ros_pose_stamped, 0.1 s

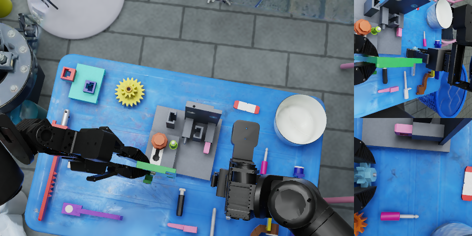R 258 -121 19, 16 -2 -99, -11 -99 0, 35. L 273 73 135, -15 -72 -67, -98 20 0, 8. Camera 172 0 1089, 21 0 -98, 1 -100 0
right_pose: {position: {x: 0.2582, y: -0.1211, z: 0.0192}, orientation: {x: 0.995, y: -0.057, z: 0.080, w: 0.005}}
right_gripper: {position: 0.0352}
left_pose: {position: {x: 0.2726, y: 0.0729, z: 0.1351}, orientation: {x: 0.581, y: -0.707, z: 0.255, w: 0.312}}
left_gripper: {position: 0.0082}

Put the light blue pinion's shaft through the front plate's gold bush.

right_pose: {position: {x: 0.2657, y: -0.1148, z: 0.0487}, orientation: {x: 0.994, y: -0.060, z: 0.081, w: -0.037}}
right_gripper: {position: 0.0000}
left_pose: {position: {x: 0.2725, y: 0.0729, z: 0.1351}, orientation: {x: 0.582, y: -0.706, z: 0.255, w: 0.313}}
left_gripper: {position: 0.0000}
